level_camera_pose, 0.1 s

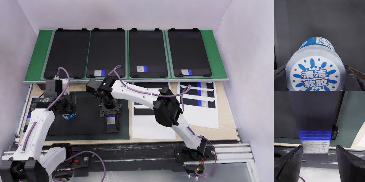R -96 891 353, -2 100 0, 99 2 12, 52. L -310 857 381, -6 87 48, 100 3 7, 67. Camera 963, 3 87 50, 100 -3 0
R476723338498600500599502512052 L422714345494587548600503507067

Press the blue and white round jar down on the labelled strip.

R471724337499600499600501504046 L424714347498586550600500503061
